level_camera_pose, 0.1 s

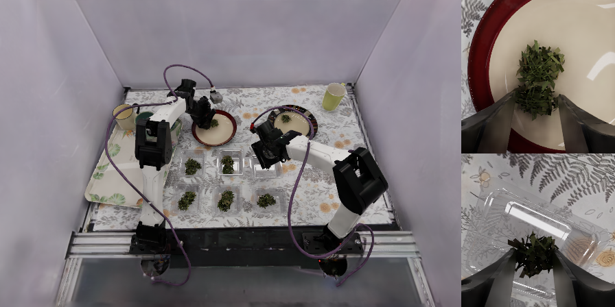R 120 883 484, -19 90 39, 89 -2 46, 35. L -128 904 707, 53 79 31, 49 1 -87, 43. Camera 944, -2 86 51, 100 2 0
R530721371481590539589498546035 L468726427553579531549501413043

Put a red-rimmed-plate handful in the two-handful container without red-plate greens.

R528726373479589541588499547032 L467732427553580529550498413037
